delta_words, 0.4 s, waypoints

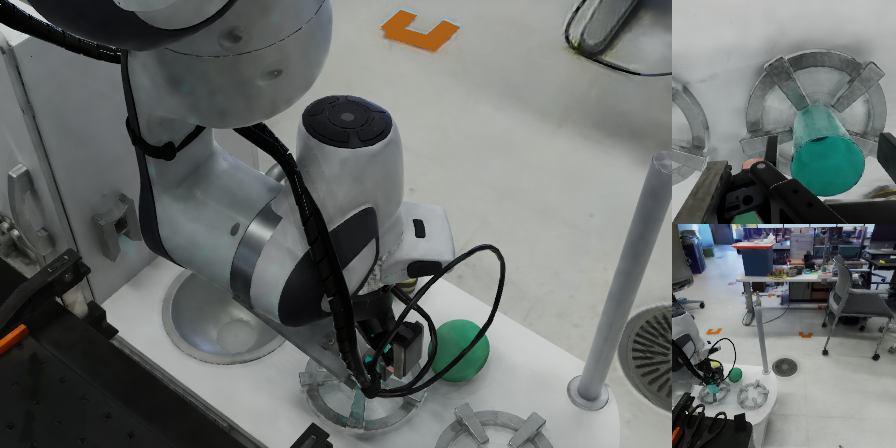R 25 808 537, 4 100 5, -76 0 65, 72. Camera 878, 0 75 66, 100 0 0

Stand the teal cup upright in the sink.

R right 4 down 1 away 1 tipaway 0 close 40
